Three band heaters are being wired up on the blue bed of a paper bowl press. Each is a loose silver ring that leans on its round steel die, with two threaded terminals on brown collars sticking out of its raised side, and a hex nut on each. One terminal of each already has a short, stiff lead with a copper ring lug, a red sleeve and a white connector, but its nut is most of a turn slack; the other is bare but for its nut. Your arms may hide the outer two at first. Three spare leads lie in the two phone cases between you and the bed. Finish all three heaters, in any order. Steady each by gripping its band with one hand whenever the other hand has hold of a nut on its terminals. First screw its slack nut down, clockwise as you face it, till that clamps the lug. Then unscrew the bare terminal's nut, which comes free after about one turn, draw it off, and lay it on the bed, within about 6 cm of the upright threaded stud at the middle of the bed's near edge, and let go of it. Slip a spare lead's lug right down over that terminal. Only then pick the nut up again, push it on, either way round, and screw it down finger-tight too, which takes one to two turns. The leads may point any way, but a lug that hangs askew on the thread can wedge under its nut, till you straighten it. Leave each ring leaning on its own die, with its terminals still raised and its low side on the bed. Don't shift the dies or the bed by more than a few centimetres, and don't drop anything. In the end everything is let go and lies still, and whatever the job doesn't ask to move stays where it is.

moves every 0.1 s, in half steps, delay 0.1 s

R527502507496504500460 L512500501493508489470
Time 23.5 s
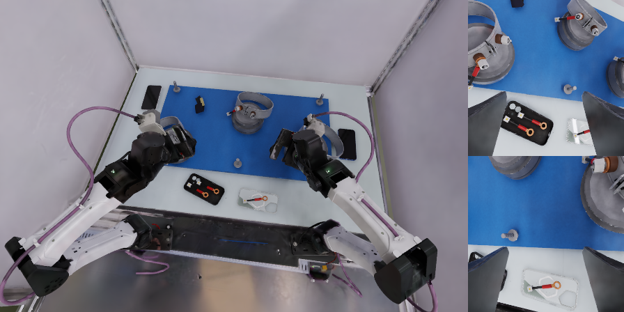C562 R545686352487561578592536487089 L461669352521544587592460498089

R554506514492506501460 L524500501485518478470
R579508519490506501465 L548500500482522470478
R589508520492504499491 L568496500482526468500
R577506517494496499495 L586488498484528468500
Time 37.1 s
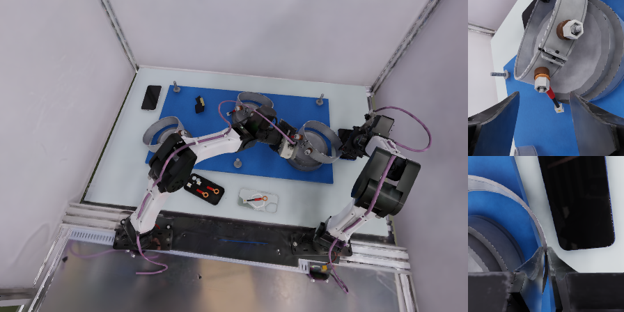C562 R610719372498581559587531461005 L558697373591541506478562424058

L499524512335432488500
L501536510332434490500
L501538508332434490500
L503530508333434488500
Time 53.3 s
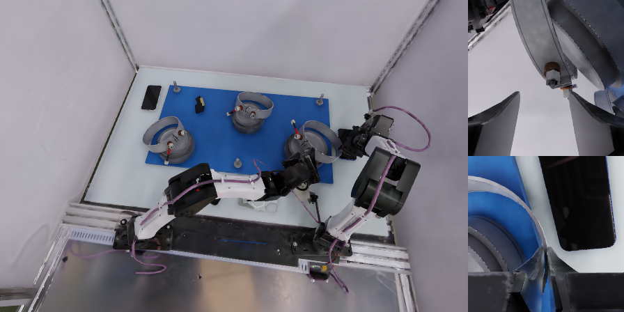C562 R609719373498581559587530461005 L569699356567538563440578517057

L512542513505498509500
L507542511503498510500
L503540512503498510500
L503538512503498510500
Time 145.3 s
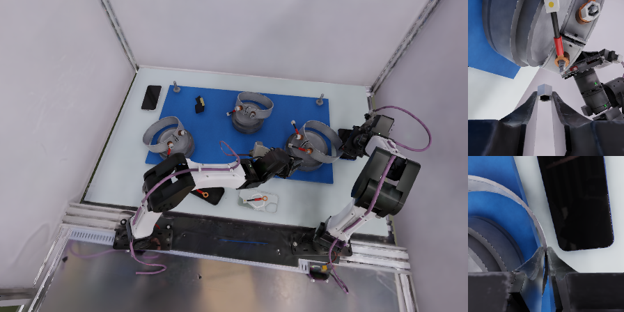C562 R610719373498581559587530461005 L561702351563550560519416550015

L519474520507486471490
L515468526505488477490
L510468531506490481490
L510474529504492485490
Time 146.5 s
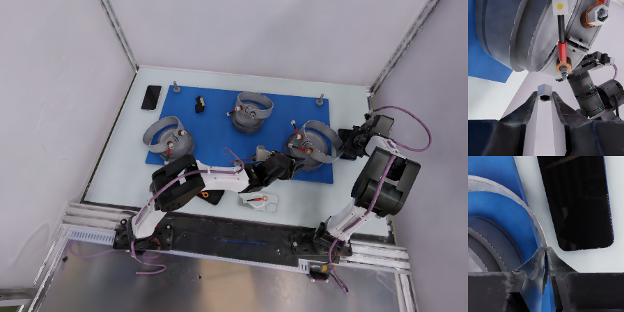C562 R610719373498581559587530461005 L564703352564544563510414550015

L504474518505494489490
L501488512501496494490
L500498504
L500504498
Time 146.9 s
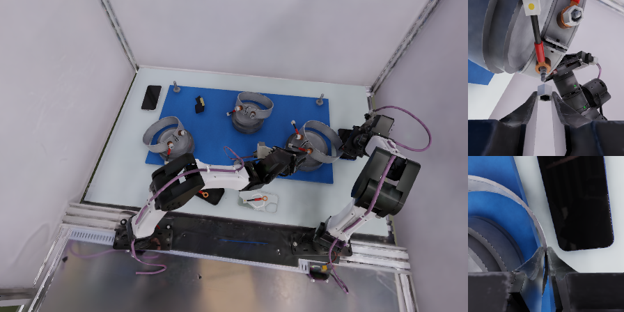C562 R610719373498581559587530461005 L565699355565539565504413549015

L500504496
L500504496
L500504498
L500504498
L500504498
L500504498
L500504498
L500504498
L502504500
L506504503500500500490
L509508505
L509510507
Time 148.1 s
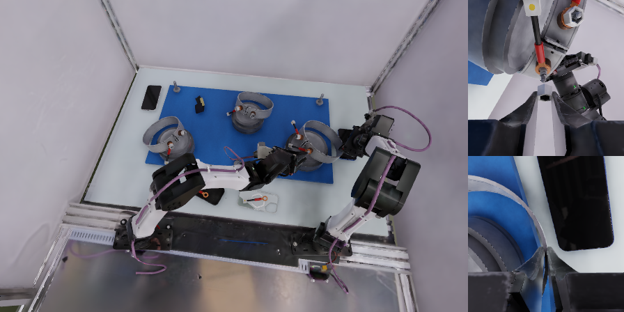C562 R610719373498581559587530461005 L565700355564540565504413549015

L507506507
L505500507
L505496507
L505494507
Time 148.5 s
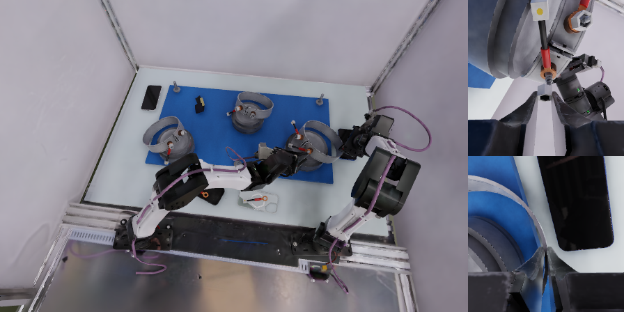C562 R610719373498581559587530461005 L566701356564540565504413549015

L505494507
L507496507
L505496505
L502498504
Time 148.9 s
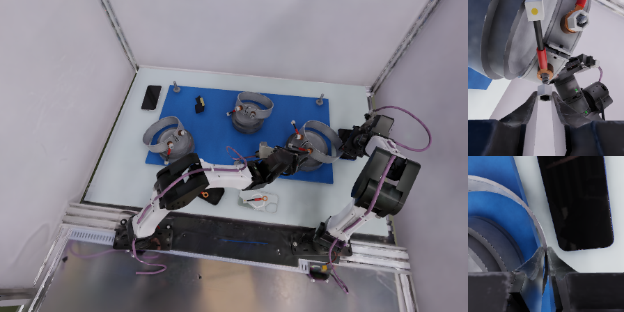C562 R610719373498581559587530461005 L567700357564539566503413549015

hold
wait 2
L500500504502500500490
L502498504502500498490
L509498495500506496490
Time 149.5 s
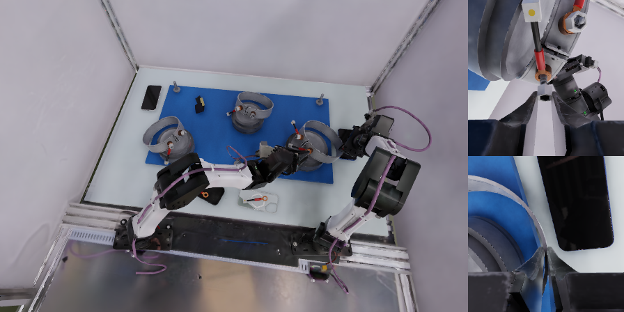C562 R610719373498581559587530461005 L567701357564539566503413549015

L516496486497512494490
L510506487496510500490
L503518490495508507490
L491518505499496510490
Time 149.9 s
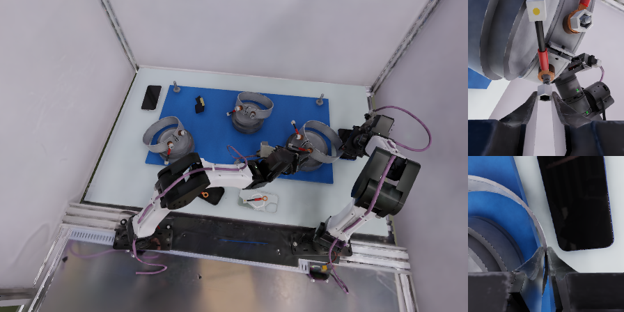C562 R610719373498581559587530461005 L568701357566540564504413550015

L482516520503486512490
L485502524509484505490
L489488529512482499490
L502478516509494491490
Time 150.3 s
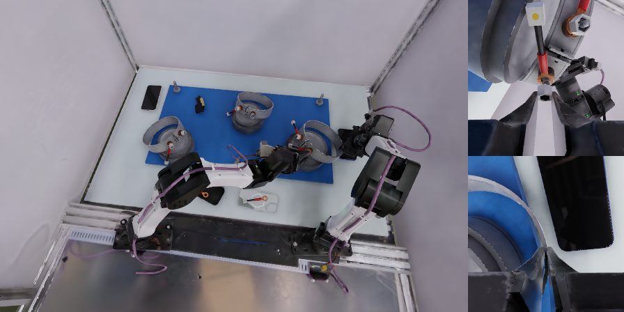C562 R610719373499581559587530461005 L567701358564541566504413549015

L514472502507502487490
L519484490501512490490
L521494477497518494490
L512512482494514503490
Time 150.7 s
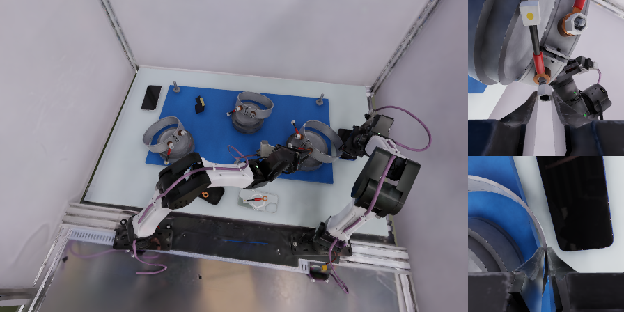C562 R610719373499581559587529461005 L568701358565539565503413549015

L503526488495508511490
R496502498 L496524500499498512490
R496502498 L489522511503490512490
R496502497 L486518518505488511490
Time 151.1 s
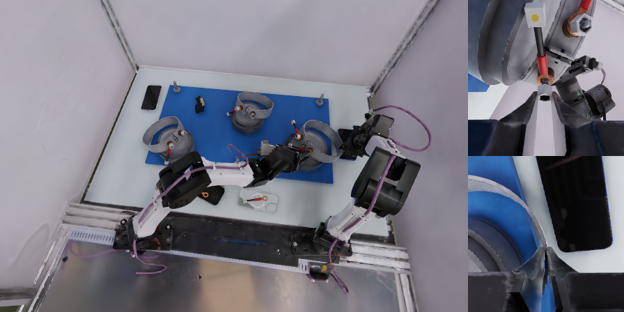C562 R610719373499581559587529461005 L568702358565541564505414550015

R496502497 L494506517507490505490
R496502497 L502494516508492499490
R496502497 L503498510506494497490
R496502497 L504500503504498498490
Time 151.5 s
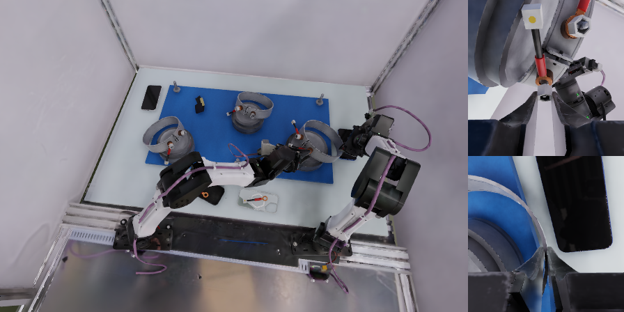C562 R610719373499581559587529461005 L569702359565540565505413550015

R496502497
R496502497
R496502498
R496502498
R496502498
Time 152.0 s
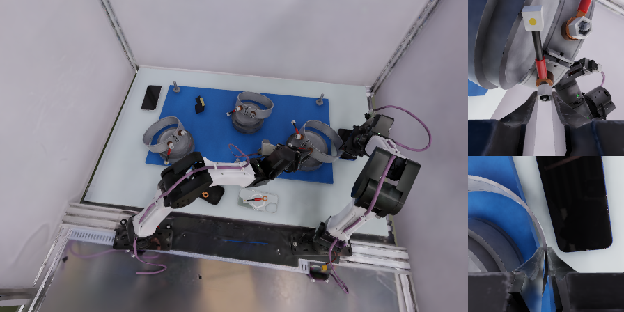C562 R610719373499581559587529461005 L569702359565540565504413550015

R496502498
R496502498
R498502498
R498502498
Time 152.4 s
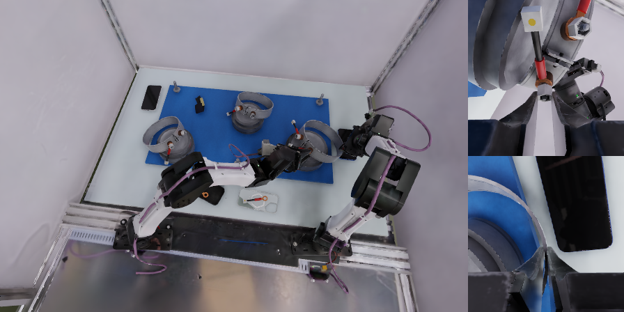C562 R610719373499581559587529461005 L569702359565540565504413549015

hold
hold
hold
hold
L502500500
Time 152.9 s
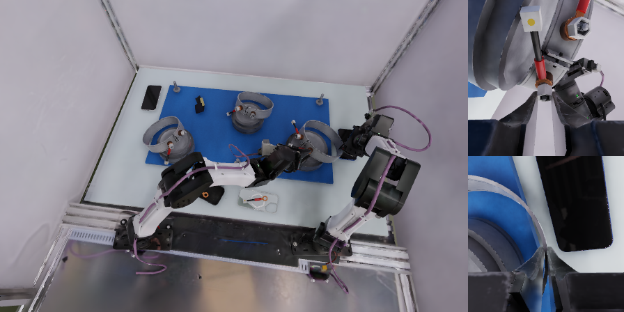C562 R610719373499581559587529461005 L569702359564539566504413549015

L502502502
L502502502511506511490
L502500502521512522490
L502500502535522538490
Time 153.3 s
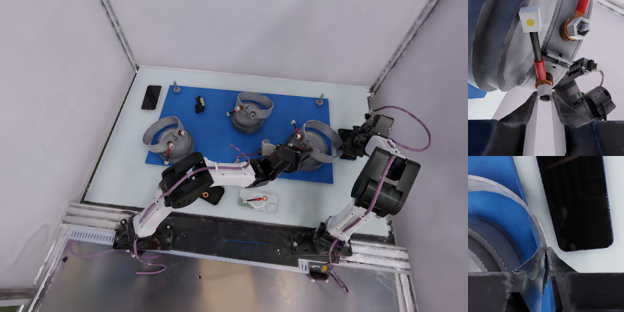C562 R610719373499581559587529461005 L569702360564538566507411545015

L502498502546528551490
L502496502554534560490
L502496502558536566490
L500496502558538568490
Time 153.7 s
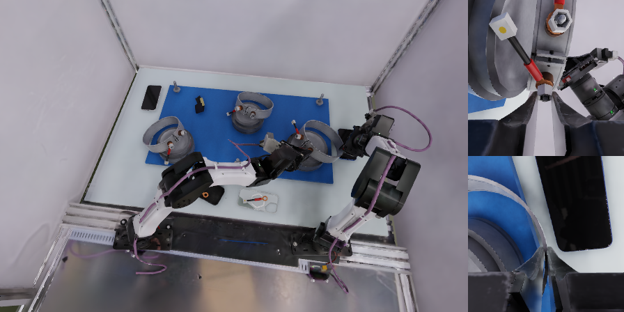C562 R610719373499581559587529461005 L570702359564538567532408522015

R496502500 L500496502559538570490
L500496502559538570490
L500496500561538569490
L500496500560538567490
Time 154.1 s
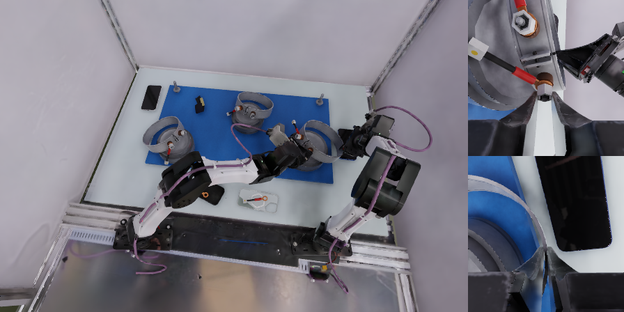C562 R610719373499581559587530461005 L570702359564538567560421489015

L500494500560538567490
L502494502562538567490
L502494502562538567490
L502494502562538567490
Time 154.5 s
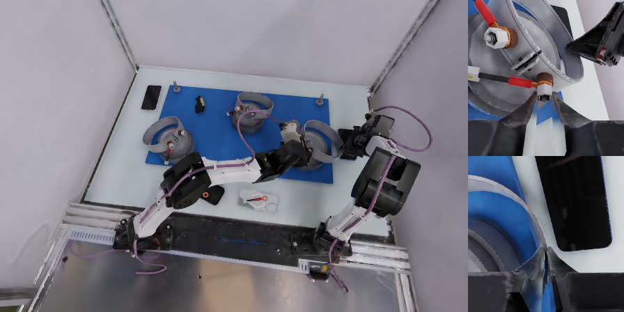C562 R610719373499581559587530461005 L570702359564538567575449457015

L502494500562536567490
L502492500562536567490
L502492500562536567490
L504492500562538567490
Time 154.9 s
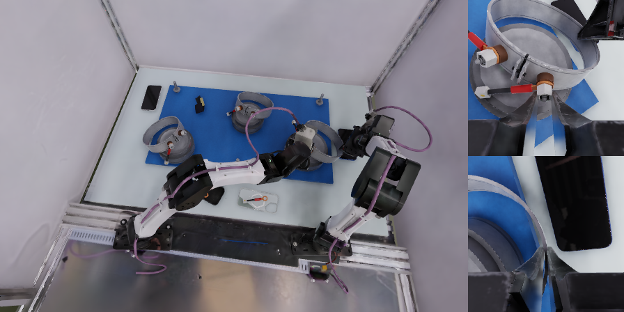C562 R610719373499581559587530461005 L570702359564538567575489435015

L504492500560538567490
L504492500560538567490
L504492500560538565490
L504492500560538565490
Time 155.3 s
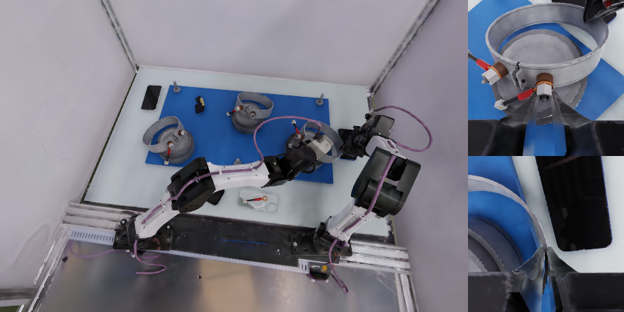C562 R610719373499581559587530461005 L570702359563539567560530426015

L504492500560538565490
L506492497562538565490
L506492497562538565490
L506492497562538565490
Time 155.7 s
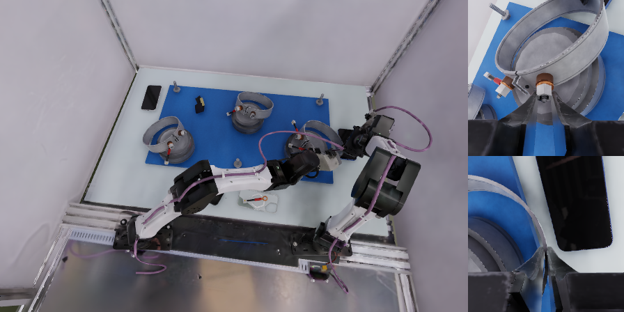C562 R610719373499581559587530461005 L570702359563539567528569433015

L506492497562538565490
L506494497562538563490
L506494497562538563490
L505494495562538563490
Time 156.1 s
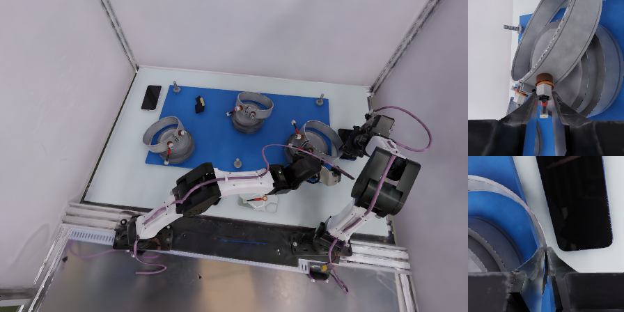C562 R610719373499581559587530461005 L570702359563539567498587451015

L505494495562538563490
L505494495562538563490
L505496495562538563490
L505496495562538563490
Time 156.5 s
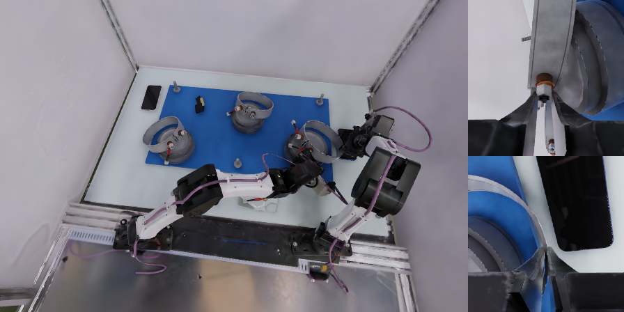C562 R610719373498581559587530461005 L570703359563539567464591481015

L505496495562538563490
L503496494555534556490
L503496494548532551490
L503496494532524534490
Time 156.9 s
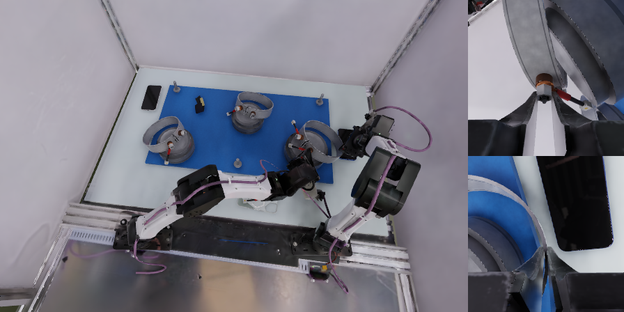C562 R610719373498581559587530461005 L570703359563537568438577515015

L503496494517518522490
L503496494505512511490
L503496494501510506490
L503496494498508504490
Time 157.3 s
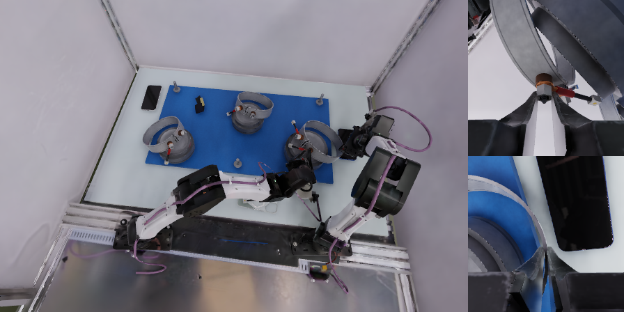C562 R610719373498581559587530461005 L570703359563537569434572521015

L503496494498508502490
L503496496496506502490
L503496496496506500490
L503496496496506500490
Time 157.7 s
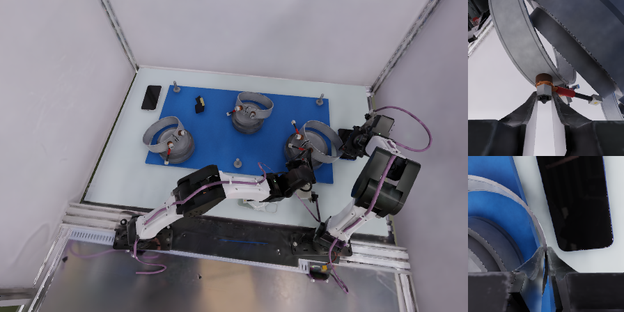C562 R610719373498581559587530461005 L570703359563537568434571522015

L503496496496506500490
L502496496
L502496496
L502496496
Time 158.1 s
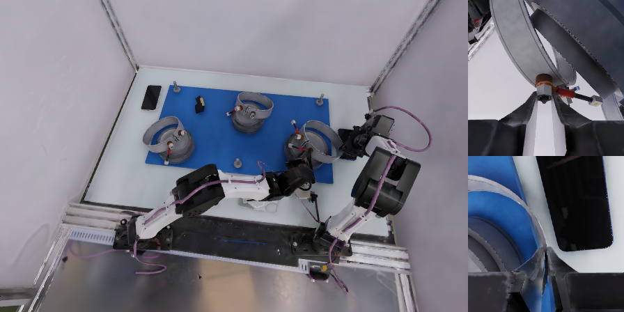C562 R610719373498581559587530461005 L570703359564539566434571523015

L502496496
L502496496
L502496496
L502496496500500500540
L500496498500498500540
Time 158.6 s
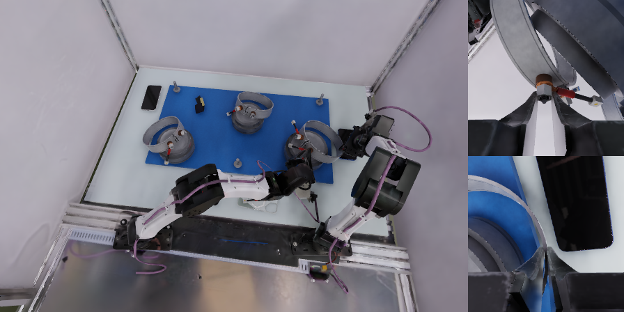C562 R610719373498581559587530461005 L570703359564539566434571523019

L500496496500498500539
L498492496502498498506
L495490491497494492500
L490490485492490487500
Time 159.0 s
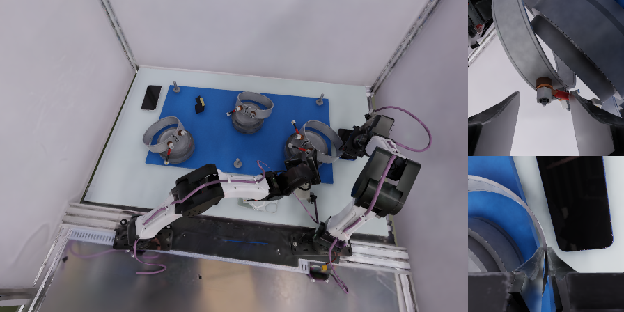C562 R610719373498581559587530461005 L571703358565540564434571523058

L486486482481484476500
L480484480472478469500
L481484490447462444500
L482488502426450424500
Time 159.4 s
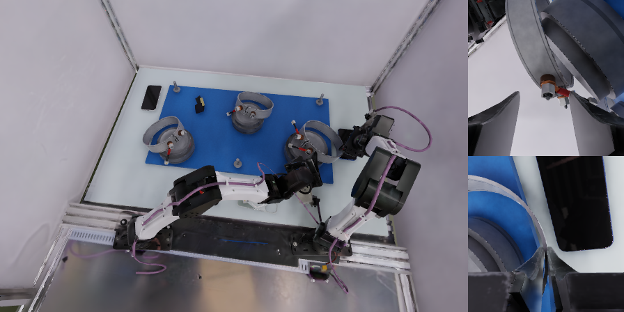C562 R610719373498581559587530461005 L570702353567540562442580511058

L487494510408438406500
L491492511399432397500
L495488509396430392500
L495490511392428390500
